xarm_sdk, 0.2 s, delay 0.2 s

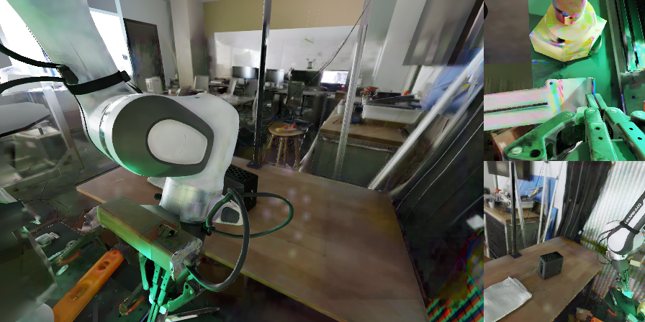R 143 -190 81, -51 2 -86, 4 100 0, 4. Camera 61 -374 435, 79 42 -45, 48 -88 3
arm.set_servo_cartesian([142.6, -189.7, 80.9, 179.8, -30.8, 177.7])
arm.set_gripper_position(40)

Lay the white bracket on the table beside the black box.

arm.set_servo_cartesian([141.4, -185.8, 84.7, 179.7, -30.5, 178.0])
arm.set_gripper_position(3)
